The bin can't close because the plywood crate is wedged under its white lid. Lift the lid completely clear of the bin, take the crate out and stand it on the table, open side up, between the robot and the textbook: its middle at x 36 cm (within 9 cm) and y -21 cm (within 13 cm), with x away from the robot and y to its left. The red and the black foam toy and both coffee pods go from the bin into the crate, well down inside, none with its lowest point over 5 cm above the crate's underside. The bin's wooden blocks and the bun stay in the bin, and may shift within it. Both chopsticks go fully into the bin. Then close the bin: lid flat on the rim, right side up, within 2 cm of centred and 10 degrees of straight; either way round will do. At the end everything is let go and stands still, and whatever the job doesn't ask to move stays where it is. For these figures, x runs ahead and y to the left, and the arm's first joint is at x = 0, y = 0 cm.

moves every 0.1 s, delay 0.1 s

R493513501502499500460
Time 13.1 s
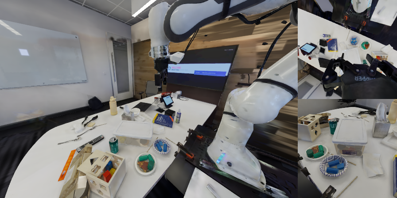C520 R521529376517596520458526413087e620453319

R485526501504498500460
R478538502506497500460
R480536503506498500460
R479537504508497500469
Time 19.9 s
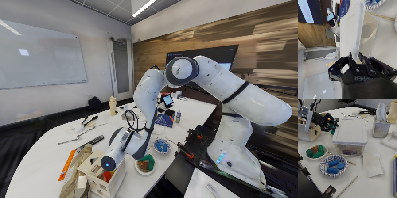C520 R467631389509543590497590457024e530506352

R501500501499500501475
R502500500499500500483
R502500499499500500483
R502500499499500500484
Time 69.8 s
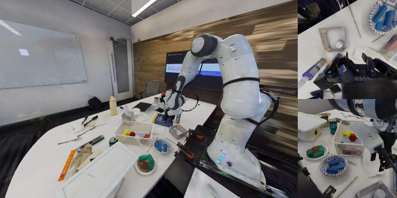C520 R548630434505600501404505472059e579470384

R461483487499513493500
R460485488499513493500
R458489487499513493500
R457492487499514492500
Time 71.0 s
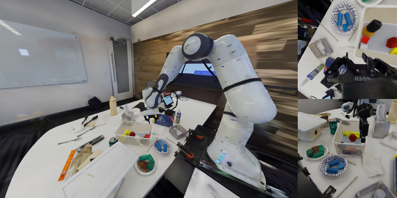C520 R509627424521598500402521506059e558476374

R473513493498506496500
R478512494498505496500
R481511493497504497500
R482510492497503497500
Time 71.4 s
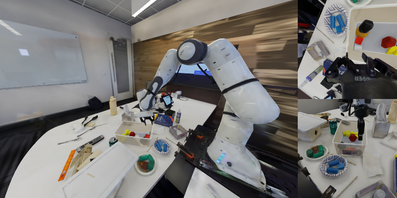C520 R502630423523597500403523510059e553481374

R484509491497503497500
R486507491497503497500
R488506491497503497500
R489506491497503498500
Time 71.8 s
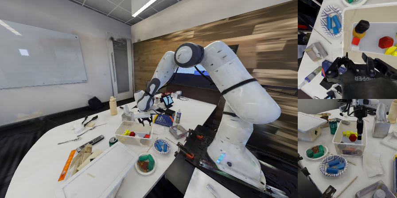C520 R498632423524597500404524512059e550484374

R489506491497502498500
R490505491497502498500
R493504491496502498500
R495503491496502498500
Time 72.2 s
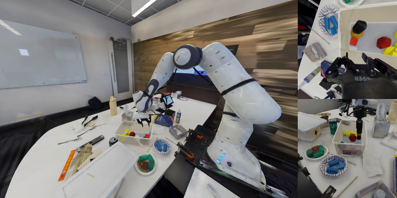C520 R496633422524597500404524513059e549486374

R497502492496502498500
R498501491496501498500
R498501491497501498500
R499501491497501498500
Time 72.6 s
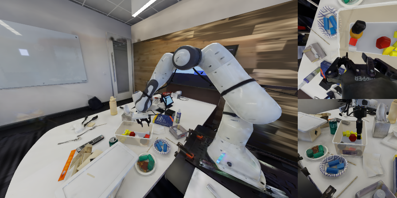C520 R495633422525597500404525513059e548486374

R498501492497501499500
R499501495
hold
hold
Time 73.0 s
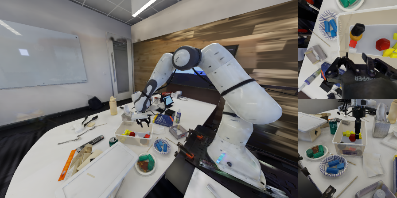C520 R495634420526597497405526515059e548487373

hold
hold
hold
R504511504504502499500
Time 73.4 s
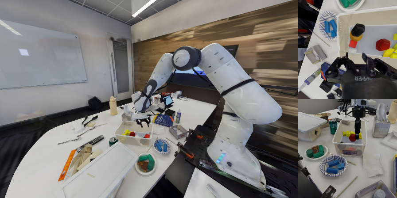C520 R495634420526597497404526514059e547487373

R506522507507505499500
R508532509511507499500
R507539511514508500500
R507545509512506500500
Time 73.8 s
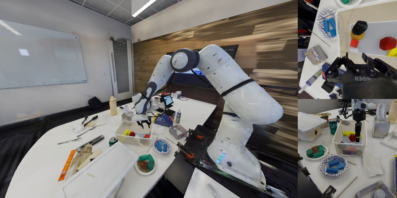C520 R498640422528596500406527520059e545491373

R509548508509504501500
R508546508507502501500
R504532509506501502500
R501519508505501502500
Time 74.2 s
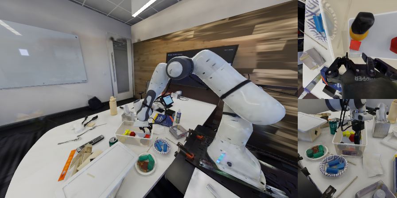C520 R501653422529596504407527523059e541498373

R498508506504501502500
R497502505504501502500
R496500504504501502500
R497500503504501502500
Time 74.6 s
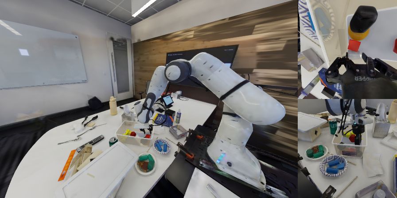C520 R501655423529596505407527524059e540500374

R498501502503501501460
R500501500502501501460
R501501499501500500460
R501501498500500500460
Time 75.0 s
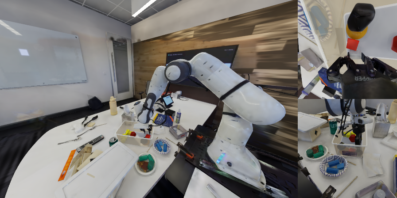C520 R500655424528596507407525525047e540500374

R502501498500500500460
R502501498500500500460
R502501498500500500460
R502501498
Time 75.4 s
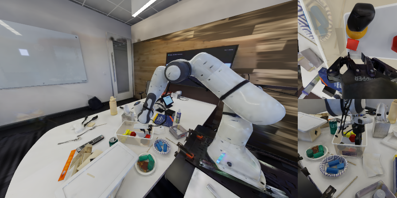C520 R500655424528596507406525525047e540500373

R502501498
R502501498
R502501498
R499481498
R496461497
R495438497500501501490
R496420497500503501490
R510410497500508501490
